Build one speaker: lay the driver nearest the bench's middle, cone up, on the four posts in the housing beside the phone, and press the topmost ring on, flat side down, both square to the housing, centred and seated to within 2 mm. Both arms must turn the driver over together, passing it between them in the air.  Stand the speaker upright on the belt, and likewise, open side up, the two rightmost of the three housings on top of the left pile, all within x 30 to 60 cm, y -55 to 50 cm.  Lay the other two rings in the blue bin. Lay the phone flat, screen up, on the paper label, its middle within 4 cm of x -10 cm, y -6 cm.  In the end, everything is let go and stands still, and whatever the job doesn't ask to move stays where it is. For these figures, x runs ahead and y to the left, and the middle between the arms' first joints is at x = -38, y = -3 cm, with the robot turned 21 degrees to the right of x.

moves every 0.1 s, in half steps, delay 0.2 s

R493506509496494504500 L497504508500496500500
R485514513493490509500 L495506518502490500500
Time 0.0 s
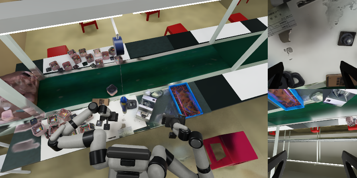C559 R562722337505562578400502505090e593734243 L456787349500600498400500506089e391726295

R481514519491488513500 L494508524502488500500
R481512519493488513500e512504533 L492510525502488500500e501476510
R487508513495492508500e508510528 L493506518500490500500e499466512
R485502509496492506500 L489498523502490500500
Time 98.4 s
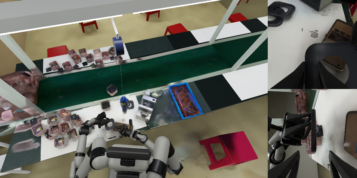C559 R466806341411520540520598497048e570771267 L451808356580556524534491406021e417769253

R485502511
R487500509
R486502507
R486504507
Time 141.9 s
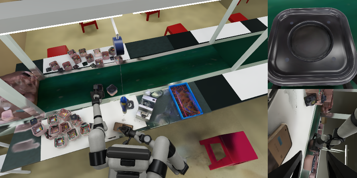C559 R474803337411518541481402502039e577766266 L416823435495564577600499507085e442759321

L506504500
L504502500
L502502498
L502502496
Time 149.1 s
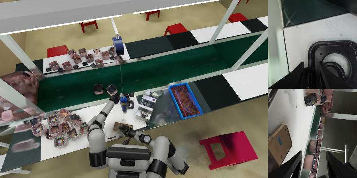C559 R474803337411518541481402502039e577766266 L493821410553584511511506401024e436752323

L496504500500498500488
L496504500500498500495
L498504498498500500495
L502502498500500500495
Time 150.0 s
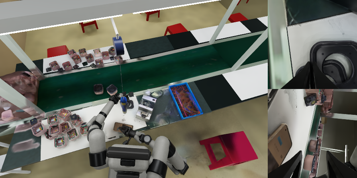C559 R474803337411518541481402502039e577766266 L492820411552584513513507401005e435752323

L506476500
L506482502
L506488500
L508490499
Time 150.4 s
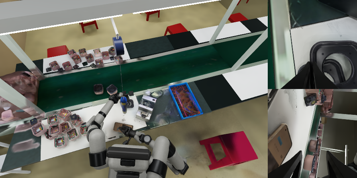C559 R474803337411518541481402502039e577766266 L492816411552584514513508401005e433751322

L508490499
L506490502
L504492500
hold
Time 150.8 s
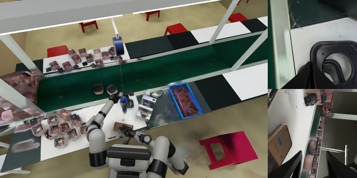C559 R474803337411518541481402502039e577766266 L493815411553584513513507401005e433751323

hold
hold
hold
R500496502500502502500 L491498493498500498495
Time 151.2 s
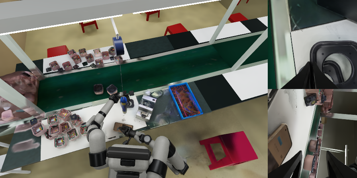C559 R474803337411518541481402502039e577766266 L493815410553584513512508401005e433751323

R498492502500504502500 L485494485496502494495
R496490500498506502500 L477492482495502492495
R496488502498508502500 L475496480495502492495
R498492502498508500500 L473496480495502492495
R496492500498508500500 L475492482497502492495
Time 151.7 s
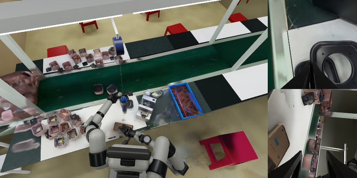C559 R473802338412517543482402502039e577766265 L491813408555583510511504401005e430750321

R496494498498506502500e491506481 L479492485497502492495
R498496498498506502500e491506481 L479496483497502492495
R500500502498508498500 L479498481498502494495
R498494504498506498500 L477498480498502494495
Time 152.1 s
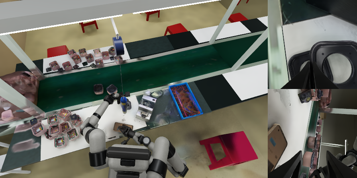C559 R473800337413517547484401505039e577767262 L487812404560580506510501400005e424751318

R500496504498508500500 L475496480498502494495
R500498502498508500500 L475496480498500494495
R500498502498508500500 L477498480496502494495
R500498504498506498500 L477498480496502494495
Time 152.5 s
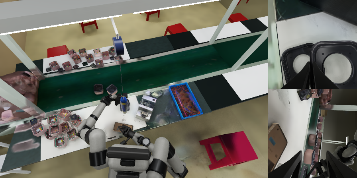C559 R473800338416517551484402507039e576767260 L482811399563578503508498400005e420751314

R500498502 L481498489
R500498502498504500500 L483498487500500496495
R500498502498506500500 L483496483498502494495
R500498502496508498500 L478496477498502494495
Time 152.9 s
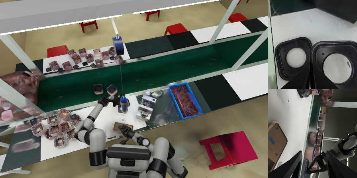C559 R473799339417518553484402508039e575767259 L479811396565576501507495400005e416750312

R500496502496508498500 L475498480498502496495
R500496502498508500500e504496502 L478496477498502496495
R502500502498506498500e506494506 L477496480498502496495
R502500502498506498500 L479496479498502494495
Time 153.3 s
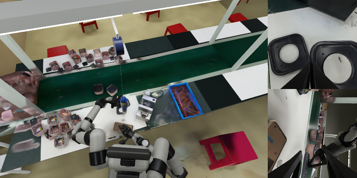C559 R473798339421519558485402512039e575767257 L475810391567574497505491400005e412750309

R507500510500506498500 L483498487
R504496506500506498500 L485498483498500496495
R504498506498506498500 L485494481498502496495
R504498506498508498500e506496506 L480494477498502496495
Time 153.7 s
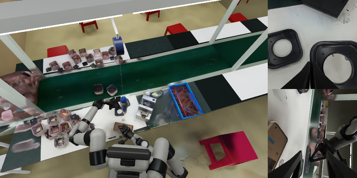C559 R473798339422520559484402513039e575767257 L472809387569572495504489401005e409749306

R504502504496508498500e507494508 L478494477498502496495
R504500504496506498500 L480494477496502494495
R509500511498506496500 L480494477
R505498508498506498500 L483494479498502496495
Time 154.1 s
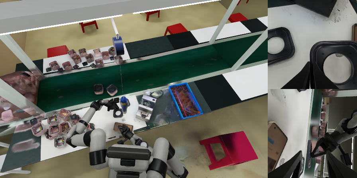C559 R473798339425522563484402516039e575767257 L469808382571570491502486401005e406748303

R504498506498506498500 L487496485
R504498506498506498500 L485496487498502498495
R504496506e509494513 L489494485
R502498504498504498500e509492515 L491492487500502496495
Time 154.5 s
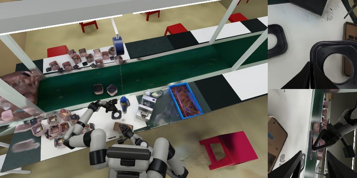C559 R474798341427523565484403517039e576767257 L467807379572568489500483401005e403746301

R504498506 L491494489
R509502509498504496500 L491496489500502498495
R506504506498504496500 L491494489500502498495
R504502506 L491494493
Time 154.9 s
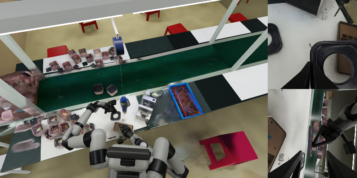C559 R474797341429524566484403518039e576766259 L465806376573567487499482402005e402745299

R502498506498504498500e507494516 L493494492500500498495
R502498506e509492517 L493496492500502496495
R506500506 L493496492
R508504505498504498500 L494496494
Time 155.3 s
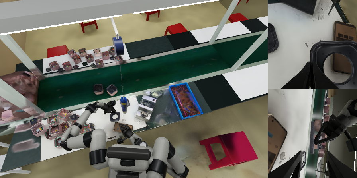C559 R474796341430526567483403520039e577765259 L464805373574566485498480402005e400744298

R506504506 L492496495500500498495
R504502506 L494494496
R504502504498504498500e507494516 L494496494
R504502504e507492518 L495496492500500498495
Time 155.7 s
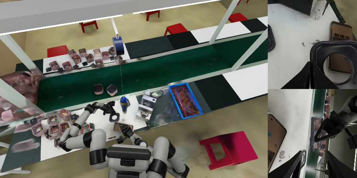C559 R475797342431526567483404520039e578765261 L463805372575565484497479402005e399743297

R504502506 L496496494
R506506506498502496500 L494496496500502498495
R504504504 L494496496
L496496500
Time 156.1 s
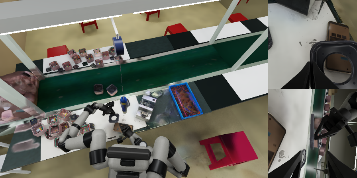C559 R475796342432527568483404521039e578764262 L462804370575564483496478403005e398742296

L496498502
L496500502
hold
L498498504
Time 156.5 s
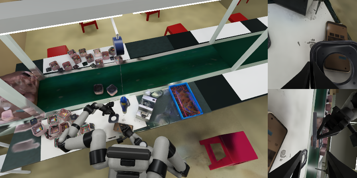C559 R475797343432528568482404522039e578764263 L462804369575563482495478403005e398742296

L498498504
hold
hold
hold
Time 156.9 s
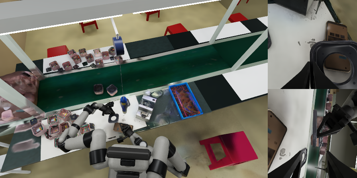C559 R476797343433528568482404522039e578764263 L462804369575563482495478403005e398742295

R485506513502502502500
R472512526504502504500
R476506524
R478498524
R480500523
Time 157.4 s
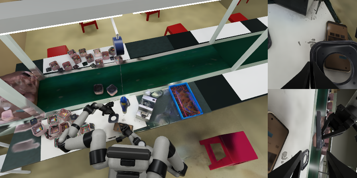C559 R473800346434528569483404523039e575767264 L462804369575563482495478403005e398742295

R480500523
R485498517
R489500515
R489502513
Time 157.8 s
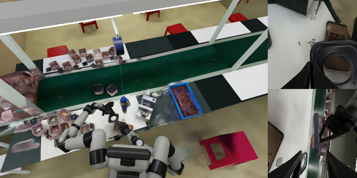C559 R470800349433527570484404522039e571769266 L462804369575563482495478402005e398742295

R489502515
R489502515
R491502515
R489500513
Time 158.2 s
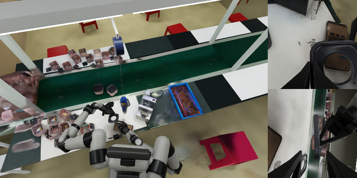C559 R468801350433527570484404522039e569771267 L462804369575563482495478402005e398742295

R493500509
R496498506e499500510
R498498504
R498496502504498500460
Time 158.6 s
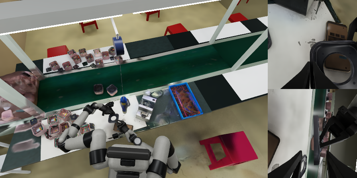C559 R467801352434527570483404521039e567771268 L462804369575563482495478402005e398742295

R498500498502498502460
R498500500502500502475
R500500502500500500492
R498502500500500500492
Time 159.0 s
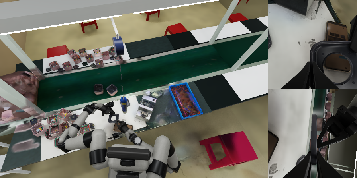C559 R467801353433526570483404521008e568771269 L462804369575563482495478403005e398742295

R500502500500500500492
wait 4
L500500500500500500520
L500500500500500500520
L500500500500500500516
R500492502
R500494500
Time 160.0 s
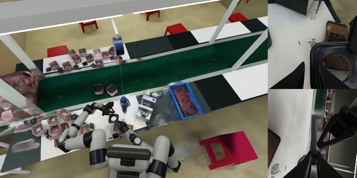C559 R467802353433527569483404521008e568771269 L462804369575563482495478403023e398742295

R500494500
R498494500
R498496502 L496490502
L490480505
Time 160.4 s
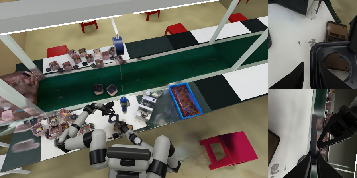C559 R466802353433527570483404521008e568771269 L462804369575563482495478403023e398742295

L490482505
L488480505
L488476505
L487474511
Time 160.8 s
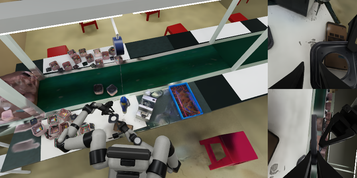C559 R466801353433527570483404521008e568771269 L461802370576563482495478402023e397741295

L489476515502498502500
L497488512
L499498512500496504500
L499502508
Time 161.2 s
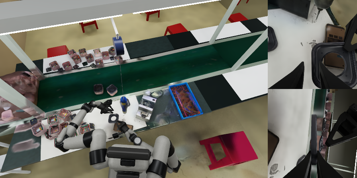C559 R466801353433527570483404521008e568771269 L459798372576563483495479402023e396739296

hold
hold
hold
hold
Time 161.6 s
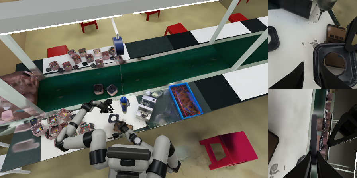C559 R466801353433527570483404521008e568771269 L459797372575564484496479402023e396738296

hold
hold
L501504510500498502500e504504504
L502516534502490504500e515516515
L506534562505482508500e530528528
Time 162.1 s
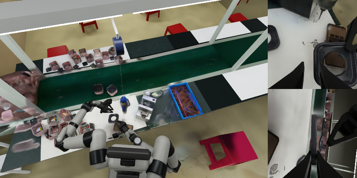C559 R466801353433527570483404521008e568771269 L459797373575564484497479402023e397739297

L514552585505474512500e547538541
L531554602507472516500e562542556
L549552609509472519500e577538567
L567542606509476519500e587528572
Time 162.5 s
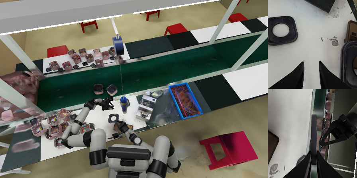C559 R466801353433527570483404521008e568771269 L459806386571571496513482402023e404744303

L578534595507482522500e593516574
L582522583510486523500e593504570
L581506569509492521500e584496559
L566498552509496517500e569492545
